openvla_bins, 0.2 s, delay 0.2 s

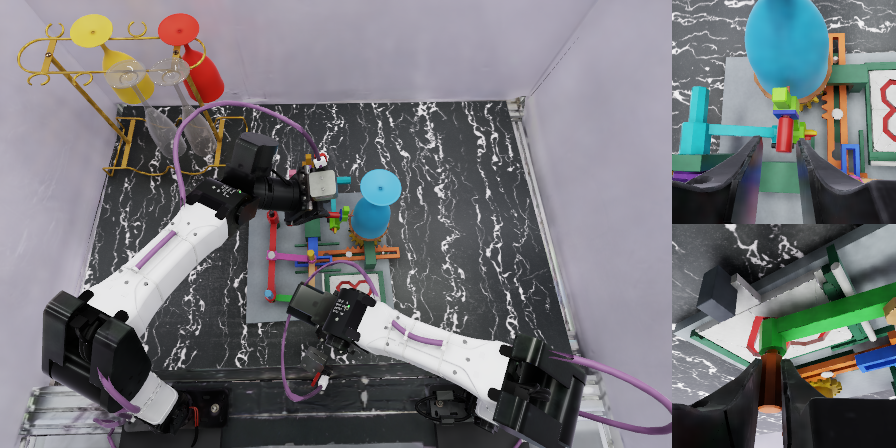R 32 173 758, 0 26 97, -87 -47 12, 14. L -20 -35 720, 85 6 52, 9 96 -26, 26. Camera 839, 1 -37 -93

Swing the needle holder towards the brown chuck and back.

128 128 128 129 128 127 0 128 128 128 128 128 128 72
